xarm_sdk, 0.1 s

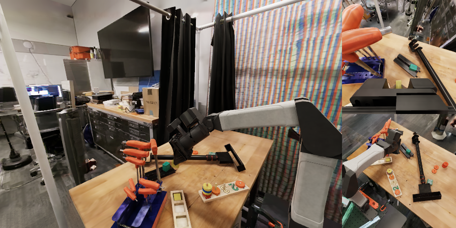R 422 69 124, 67 29 -68, 42 -91 2, 12. Camera 62 454 470, 69 -68 -24, -71 -71 -2
arm.set_servo_cartesian([422.3, 69.4, 124.1, 178.3, -47.0, 25.9])
arm.set_gripper_position(143)

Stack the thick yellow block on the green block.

arm.set_servo_cartesian([448.2, 44.7, 123.4, 180.1, -44.5, 16.3])
arm.set_gripper_position(0)
